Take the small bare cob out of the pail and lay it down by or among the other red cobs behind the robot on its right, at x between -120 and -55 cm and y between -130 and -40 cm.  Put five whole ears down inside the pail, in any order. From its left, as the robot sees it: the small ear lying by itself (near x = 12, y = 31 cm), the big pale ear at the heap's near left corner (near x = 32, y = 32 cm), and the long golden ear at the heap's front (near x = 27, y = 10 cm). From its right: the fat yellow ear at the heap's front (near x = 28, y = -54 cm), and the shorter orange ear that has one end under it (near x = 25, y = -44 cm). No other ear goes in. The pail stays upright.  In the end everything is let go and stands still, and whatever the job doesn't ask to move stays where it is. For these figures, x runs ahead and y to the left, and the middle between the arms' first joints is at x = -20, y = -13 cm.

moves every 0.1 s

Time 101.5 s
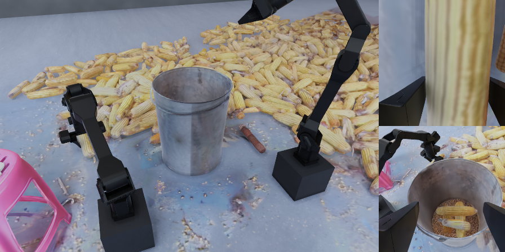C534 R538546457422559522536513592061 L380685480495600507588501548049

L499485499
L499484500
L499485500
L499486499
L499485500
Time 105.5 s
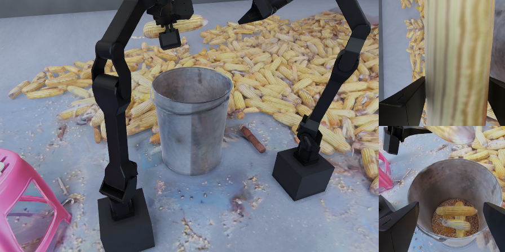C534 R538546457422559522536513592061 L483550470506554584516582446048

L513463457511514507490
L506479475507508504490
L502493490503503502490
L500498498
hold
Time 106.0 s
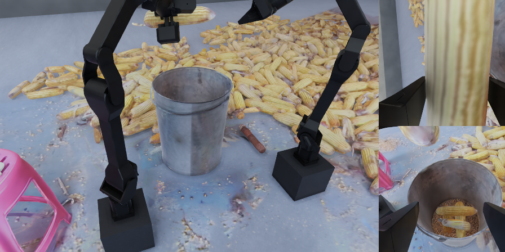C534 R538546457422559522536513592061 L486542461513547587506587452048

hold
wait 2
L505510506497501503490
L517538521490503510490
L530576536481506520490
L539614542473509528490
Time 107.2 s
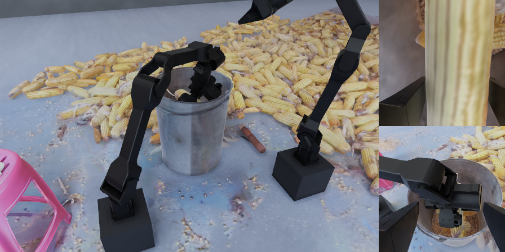C534 R538546457422559522536513592061 L502632474480593530445515417048

L495560487484507513490
L497523494494503505490
L499503498
hold
hold
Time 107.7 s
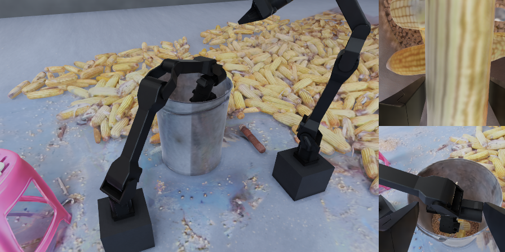C534 R538546457422559522536513592061 L501642471474594522441503419048

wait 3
L500505500
L499508501
L498510502
L498510502
L498511501
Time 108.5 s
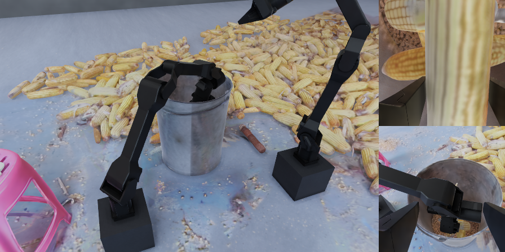C534 R538546457422559522536513592061 L500646472474594522441503419048

L499510501
L499509502
L499509502
L499507501
L499504501
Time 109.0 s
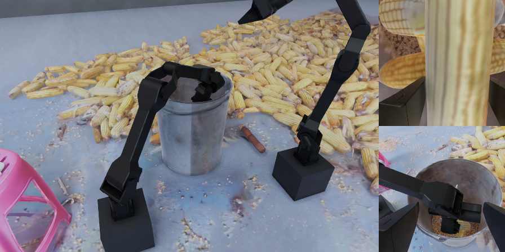C534 R538546457422559522536513592061 L500650472474594522441503419048

L499502500500499500516
L499502500500499500516
L500501500499500500516
hold
hold
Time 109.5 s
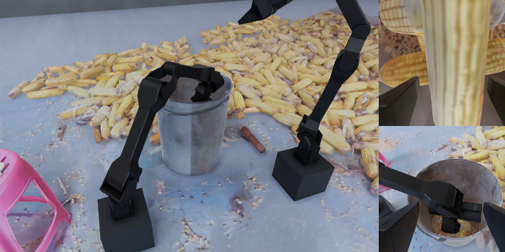C534 R538546457422559522536513592061 L500650473474594522442503419063

hold
hold
hold
L501495499
L501488499
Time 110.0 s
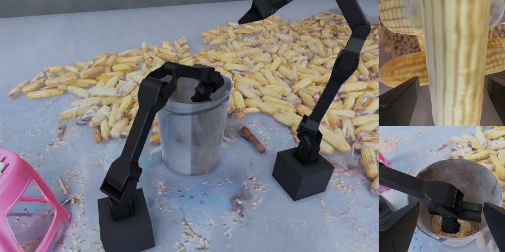C534 R538546457422559522536513592061 L500650472474594522442503419063

L502485499
L502484498
L502485498
L501486498
L502485499501500500508
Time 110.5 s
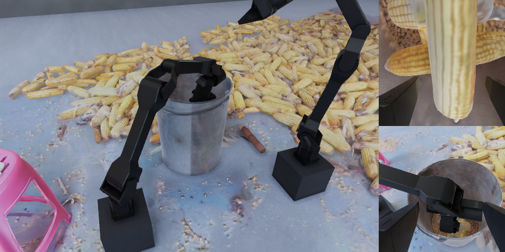C534 R538546457422559522536513592061 L500642471474594522441502419065

L502485498501500500508
L502491499
L501496500
hold
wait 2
L499487501501498496500
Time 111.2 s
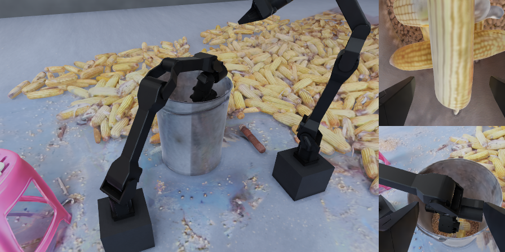C534 R538546457422559522536513592061 L501639471474594522442503419071

L497454498503493484500
L491413493506488471500
L485385482508486462500
L480380468510488461500
L480396461509492466500
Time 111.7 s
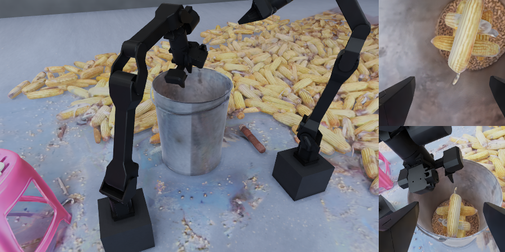C534 R538546457422559522536513592061 L496597466514594533467535412071

L486433468506496478500
L493472485503499491500
L499495497
hold
hold
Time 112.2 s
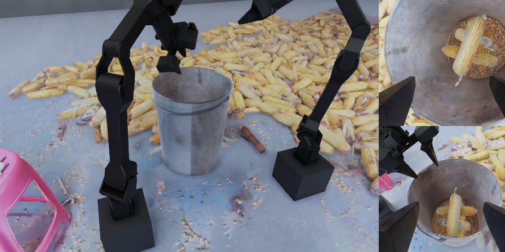C534 R538546457422559522536513592061 L493580458530587539479546414071

hold
hold
hold
hold
hold
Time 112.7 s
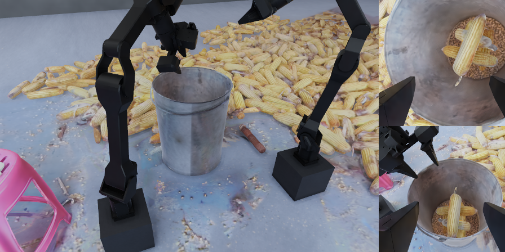C534 R538546457422559522536513592061 L493580458530587539479546414071

hold
hold
hold
hold
hold
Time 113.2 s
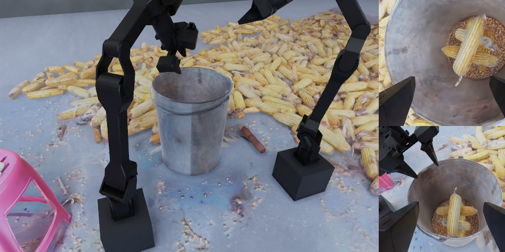C534 R538546457422559522536513592061 L493580458530587539479546414071

done
